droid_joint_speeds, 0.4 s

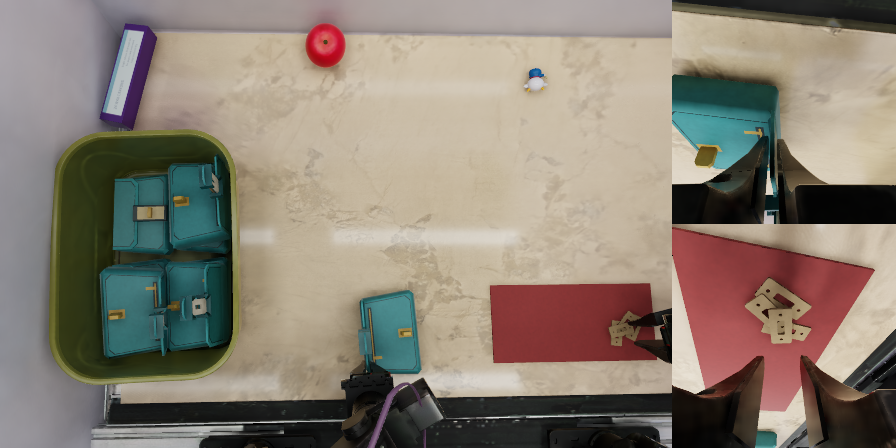R joints -26 86 50 -54 0 52, 205 -373 56, -1 0 -100, -98 -22 1, 32. L joints -60 76 43 -49 -1 116, 151 116 64, 7 -9 -99, -7 99 -9, 3. Camera 307 199 870, 12 -4 -99, -1 -100 4

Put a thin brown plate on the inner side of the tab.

[0.01, 0.07, -0.08, 0.14, 0.00, 0.01, 0.63, 0.00, 0.00, 0.00, 0.00, 0.00, 0.00, 1.00]
